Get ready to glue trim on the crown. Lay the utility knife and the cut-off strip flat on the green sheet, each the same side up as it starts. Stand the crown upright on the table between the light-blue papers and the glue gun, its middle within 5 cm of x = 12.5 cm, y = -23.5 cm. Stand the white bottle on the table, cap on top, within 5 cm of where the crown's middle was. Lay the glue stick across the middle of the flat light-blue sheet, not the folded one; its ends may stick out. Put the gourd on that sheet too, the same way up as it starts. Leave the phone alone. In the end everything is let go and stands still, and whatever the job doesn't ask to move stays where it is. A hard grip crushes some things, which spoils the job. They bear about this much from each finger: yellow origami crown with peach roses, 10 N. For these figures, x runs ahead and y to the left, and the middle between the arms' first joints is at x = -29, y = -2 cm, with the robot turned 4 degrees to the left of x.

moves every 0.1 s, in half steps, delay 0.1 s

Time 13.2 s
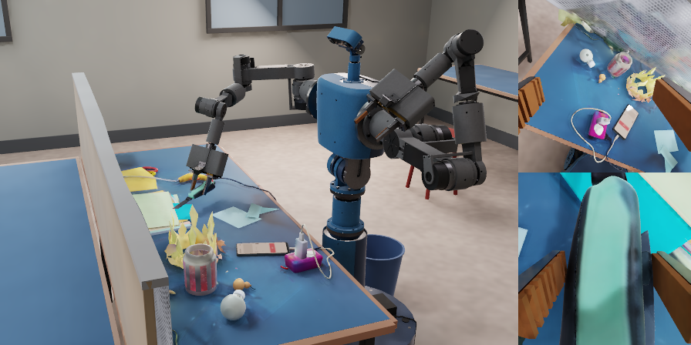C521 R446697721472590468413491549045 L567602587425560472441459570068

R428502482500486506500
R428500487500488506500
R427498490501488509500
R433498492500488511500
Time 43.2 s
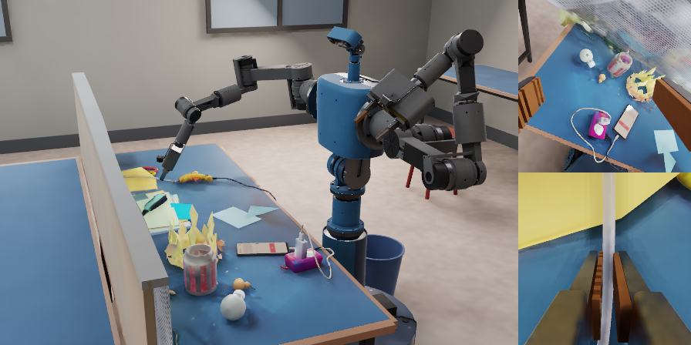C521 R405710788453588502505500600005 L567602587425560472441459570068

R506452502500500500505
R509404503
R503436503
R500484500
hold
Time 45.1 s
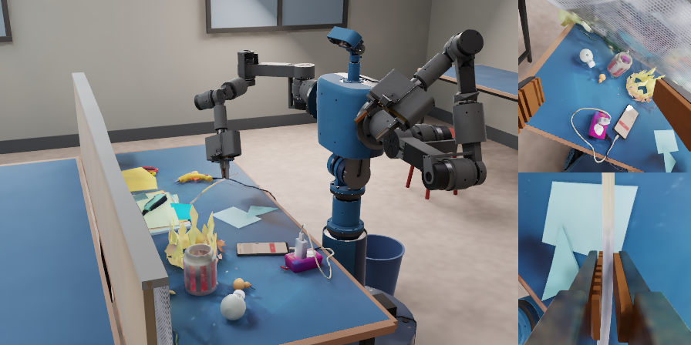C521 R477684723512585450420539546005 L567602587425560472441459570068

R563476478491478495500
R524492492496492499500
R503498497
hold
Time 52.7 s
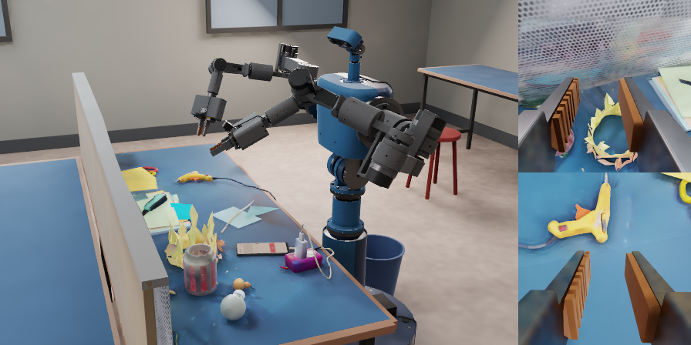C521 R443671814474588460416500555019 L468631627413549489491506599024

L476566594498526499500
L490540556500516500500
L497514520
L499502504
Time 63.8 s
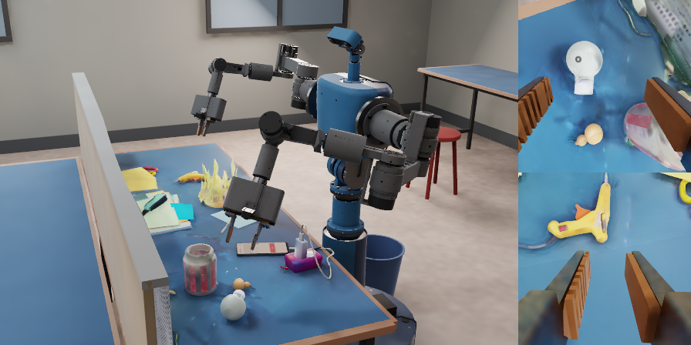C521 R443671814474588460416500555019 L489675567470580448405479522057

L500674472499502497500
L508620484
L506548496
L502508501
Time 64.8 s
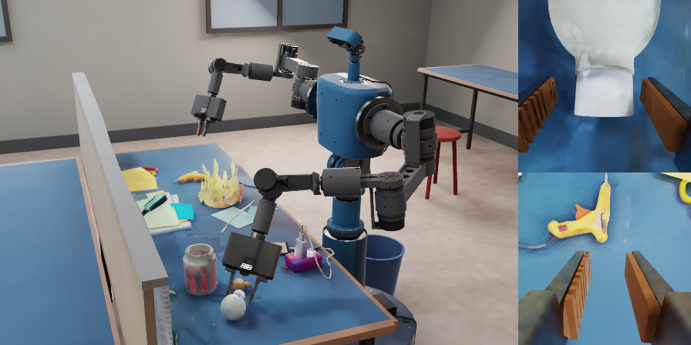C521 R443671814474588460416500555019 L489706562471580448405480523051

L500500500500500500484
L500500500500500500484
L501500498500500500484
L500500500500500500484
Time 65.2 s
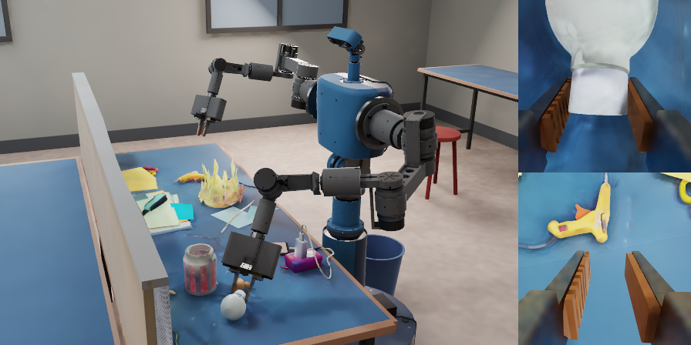C521 R443671814474588460416500555019 L489706562471580448405480523030

L500500500500500500492
L500500500500500500492
L500454500500500500492
L500410500
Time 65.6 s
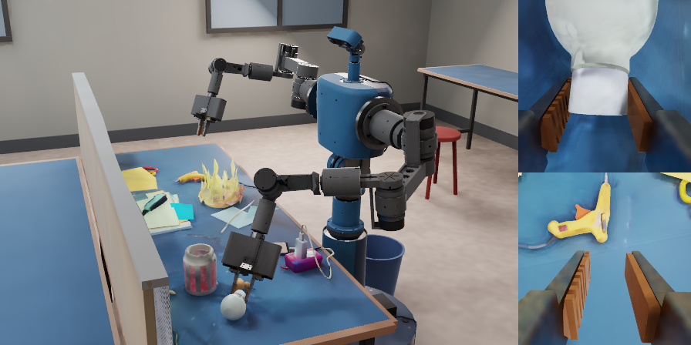C521 R443671814474588460416500555019 L489704562471580448405480523030

L498396499
L498394499
L500394500
L500396500
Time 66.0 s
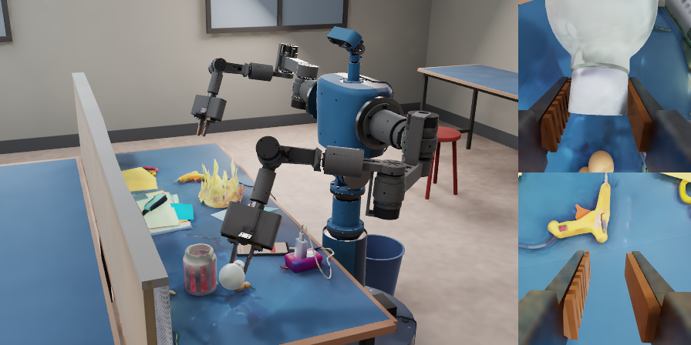C521 R443671814474588460416500555019 L488682562471580448405480523030

L500396500
L498394499
L498394499
L500396500
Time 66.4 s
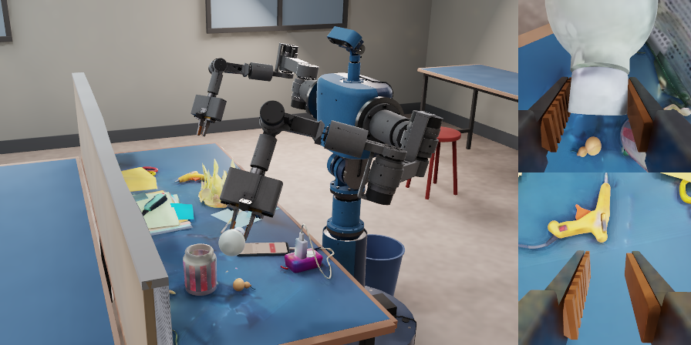C521 R443671814474588460416500555019 L489659561471580447405480523030

L499442502
L500484500
hold
hold
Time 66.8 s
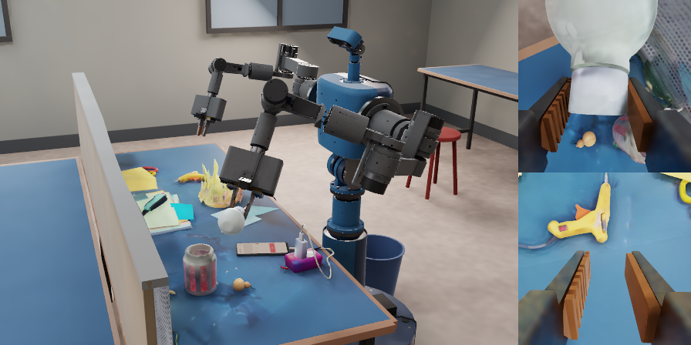C521 R443671814474588460416500555019 L489648562471580448405480523030

L495506507504500501490
L482520527512498507490
L466536553526496516490
L454546579539494521490
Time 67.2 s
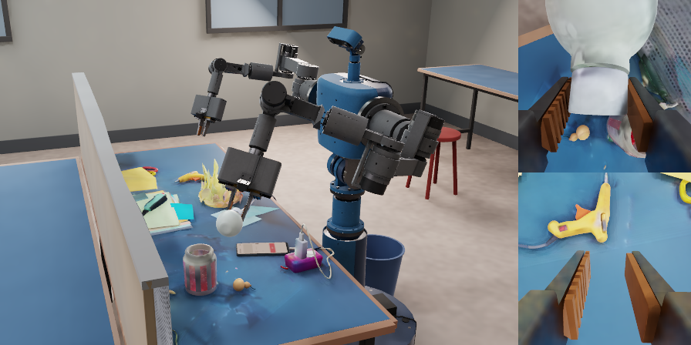C521 R443671814474588460416500555019 L486651566468582453405474520030

L447552600551490525490
L441550621561486526490
L441538632568480525490
L444524637575472523490
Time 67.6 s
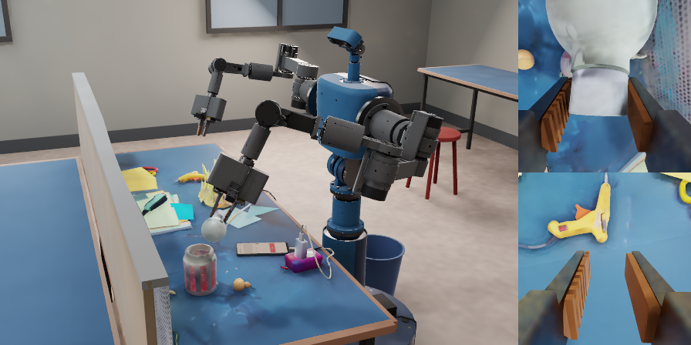C521 R443671814474588460416500555019 L474662590454588485412453495030

L445508633580468519490
L449492622582466515490
L452480602579464510490
L458472580575464504490
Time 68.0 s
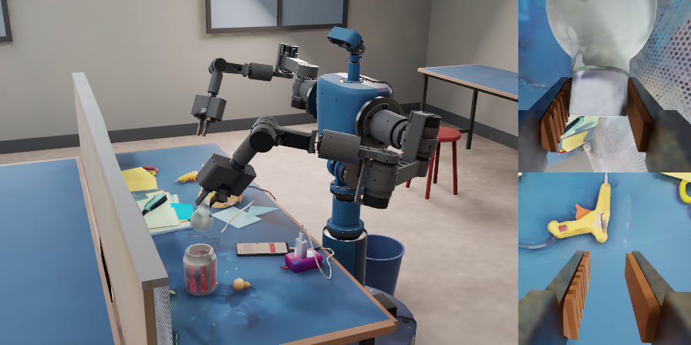C521 R443671814474588460416500555019 L462662617441577524426461445030

L461468560568468501490
L468470541555472501490
L476476525541478498490
L487486512524490498490
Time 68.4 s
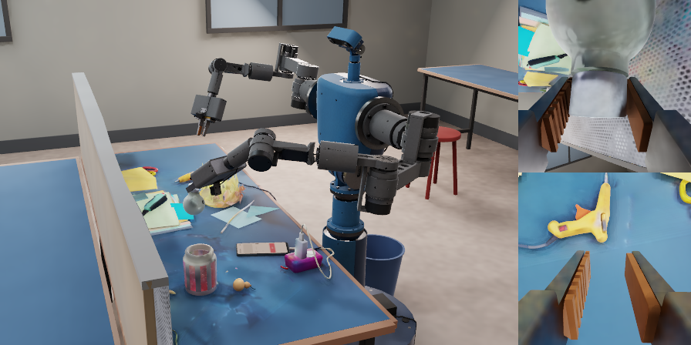C521 R443671814474588460416500555019 L454656629432560542443493418030

L497496503508496501490
hold
hold
hold
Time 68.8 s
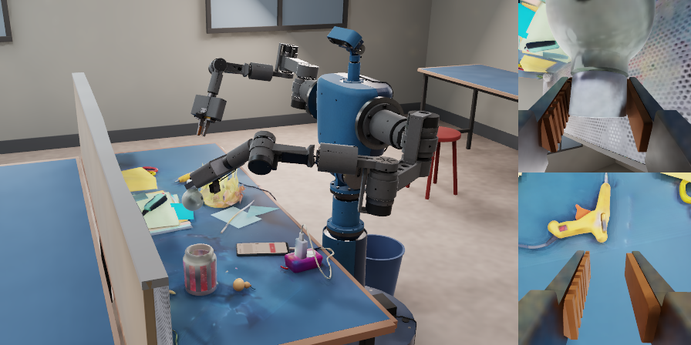C521 R443671814474588460416500555019 L453655631431557544446499416030

hold
L496522501
L491576501502502501490
L491634501
L499666502
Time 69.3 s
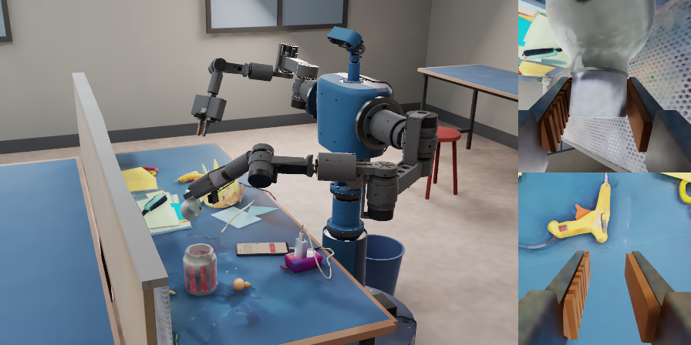C521 R443671814474588460416500555019 L452666630431557545445499416030

L510658502
L511606500499498497490
L506544500
L502508501
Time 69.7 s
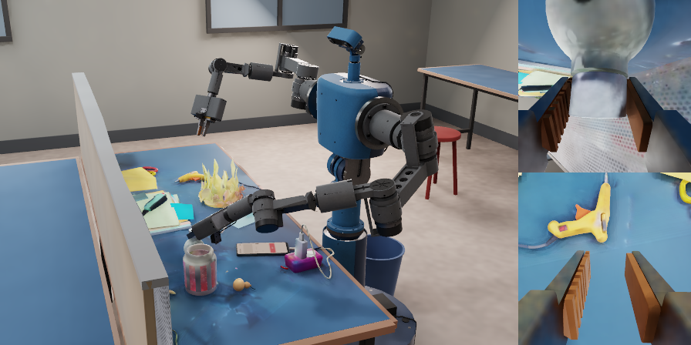C521 R443671814474588460416500555019 L453693630431557544446500416030

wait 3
L500502500
L500504500
hold
L500500500
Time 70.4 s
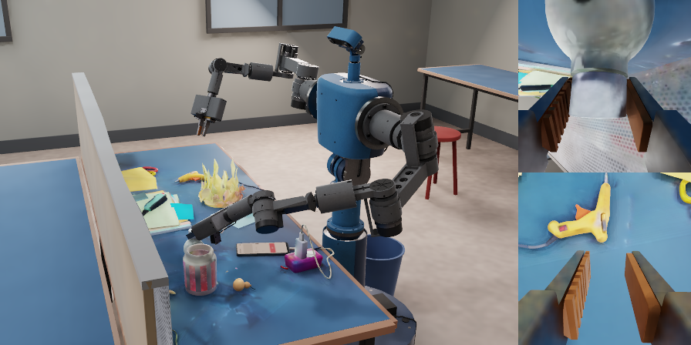C521 R443671814474588460416500555019 L453694630431557544446500416030

hold
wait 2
L500500500500500500520
L500500500500500500520
L500500500500500500506
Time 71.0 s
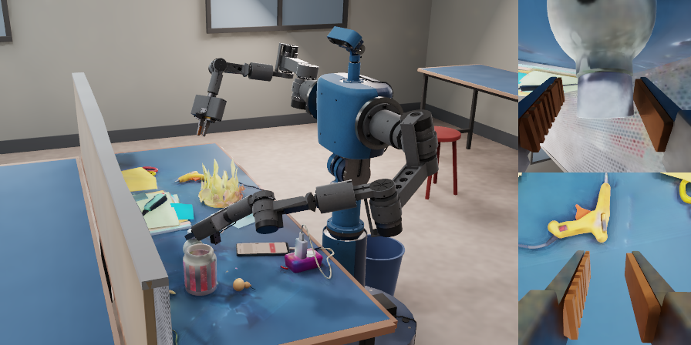C521 R443671814474588460416500555019 L453694630431557544446499416046

hold
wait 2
L500464500
L500428500
L498416499
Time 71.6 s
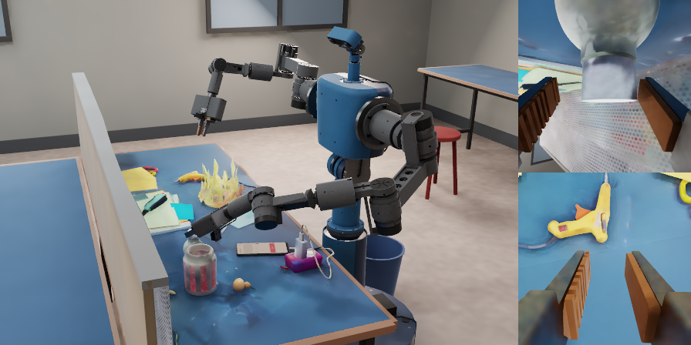C521 R443671814474588460416500555019 L453689631431557544446500416049

L499416497
L501414498
L500416500
L500454500
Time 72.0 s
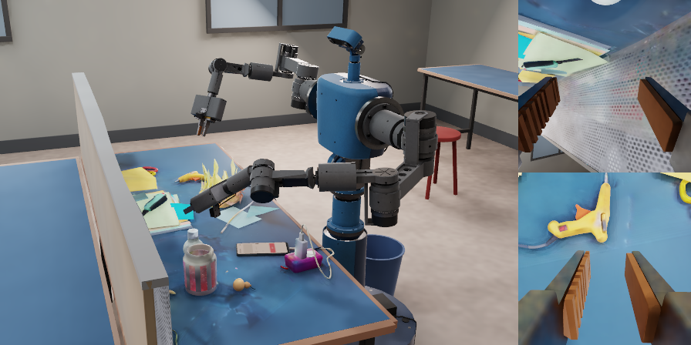C521 R443671814474588460416500555019 L453671631431557544446500416049

L500490500
hold
hold
L511504487499498496500
L538518454495494485500
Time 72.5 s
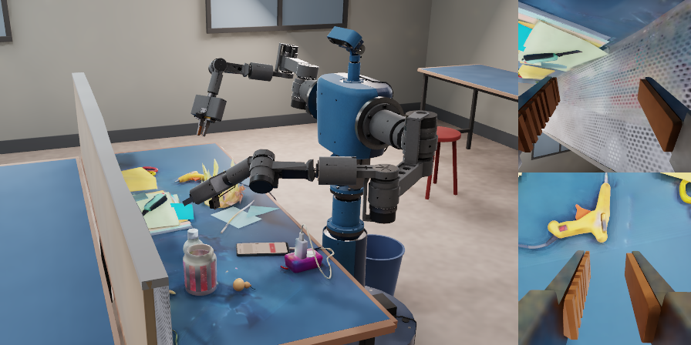C521 R443671814474588460416500555019 L453667630431558544446500416049

L573532412488488474500
L604542374484482467500
L628546349483472460500
L639542346481466459500
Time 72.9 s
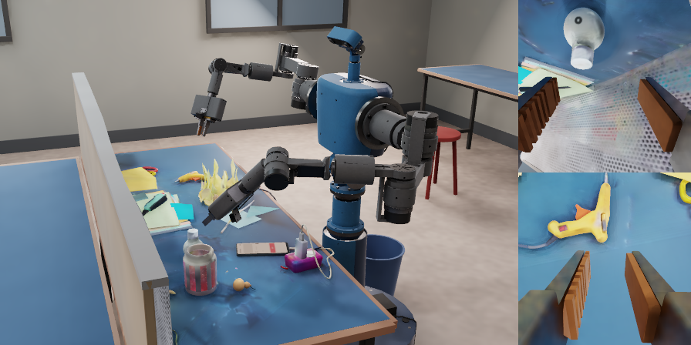C521 R443671814474588460416500555019 L472675609442575531456503410049

L636532356481464463500
L614522386487468472500
L570512432491480484500
L526504475498492495500
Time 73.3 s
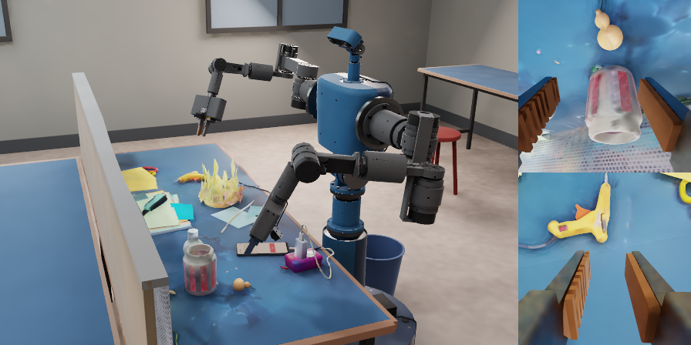C521 R443671814474588460416500555019 L497681582457590509480500402049

L506500496
hold
hold
hold
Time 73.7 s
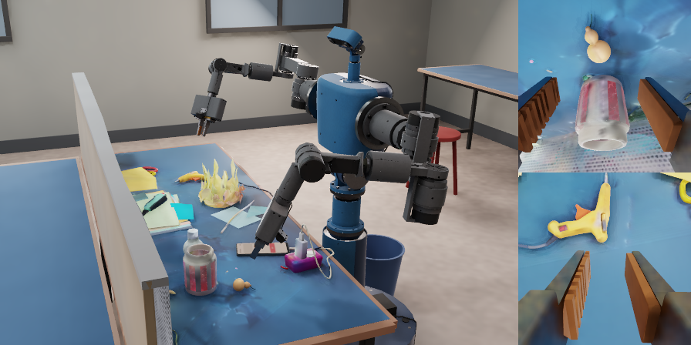C521 R443671814474588460416500555019 L499682580458590507482500402049

L480532501
L447604506
L434662518
L454638521
L484560513
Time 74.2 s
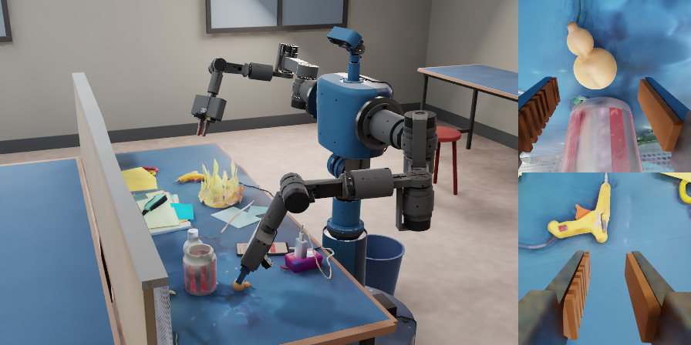C521 R443671814474588460416500555019 L489704582458590508482500402049

L499512504
hold
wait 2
L500500500500502500495
L500500500500502500495
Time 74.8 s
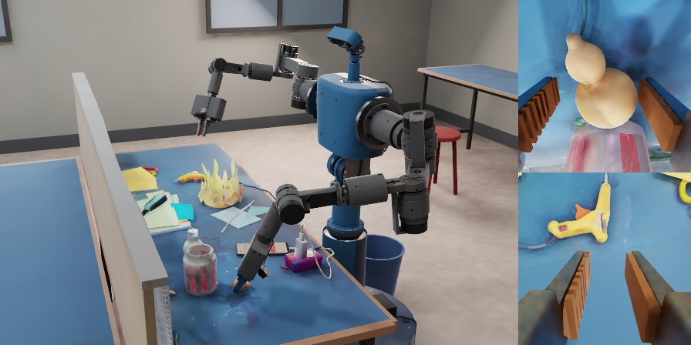C521 R443671814474588460416500555019 L488709584458590508481500402047

L499500502500500500491
L500500500500500500491
L500500500500500500491
L500500500500500500491
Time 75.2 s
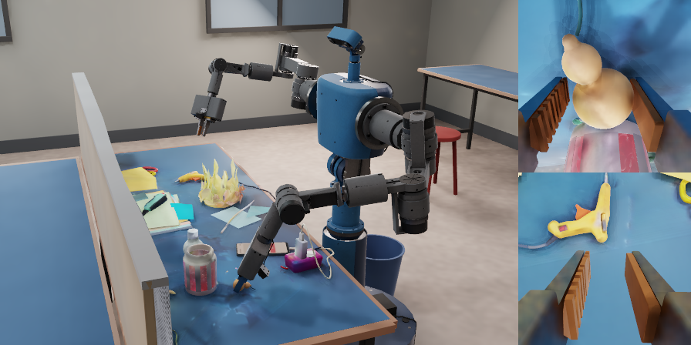C521 R443671814474588460416500555019 L488709583458590508481500402035

L500500500498500499491
L500500500500500500491
L500500500500500500495
L500500500500500500495
